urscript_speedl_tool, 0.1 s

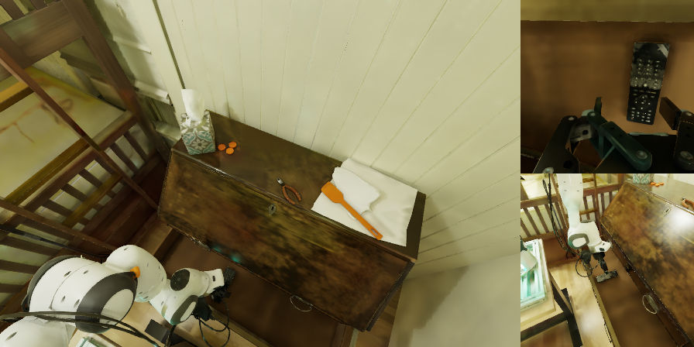R -176 1160 63, 29 96 -3, -86 27 44, 76. Camera 1021, 0 86 51, 100 0 0

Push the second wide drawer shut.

speedl(in_tool([0.131, -0.188, -0.010, 0.37, 0.81, -0.17]), a=5)
rq_move(37)
